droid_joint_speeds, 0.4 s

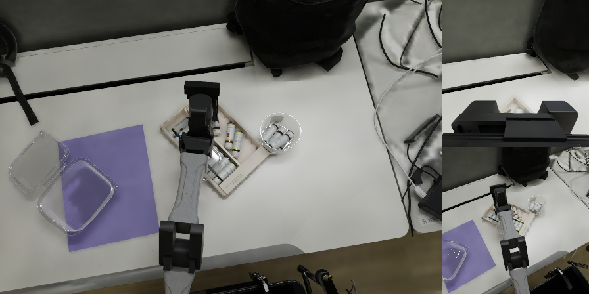R joints -16 172 152 -9 -2 -1, 695 -195 31, 84 -21 -50, -24 -97 0, 28. Camera 251 -164 1089, 27 -5 -96, -18 -98 0

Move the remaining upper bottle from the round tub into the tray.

[0.00, -0.17, -0.08, -0.04, 0.00, -0.01, 0.60]
